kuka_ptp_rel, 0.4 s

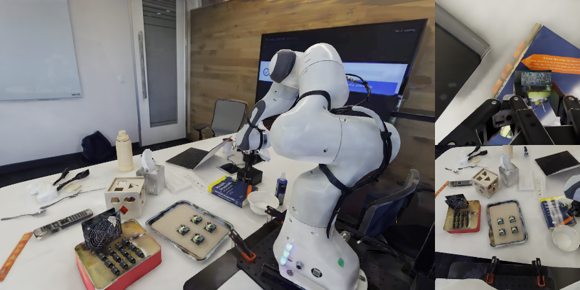R joints -53 51 12 -106 -20 155 -66, 470 -389 85, 1 0 -100, -61 79 0, 34. Camera -131 487 664, 65 -68 -35, -70 -71 6

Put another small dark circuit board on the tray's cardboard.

PTP_REL {A1 5.41, A2 -3.01, A3 -0.88, A4 -5.66, A5 0.23, A6 2.76, A7 9.36}
GRIP(0.3)
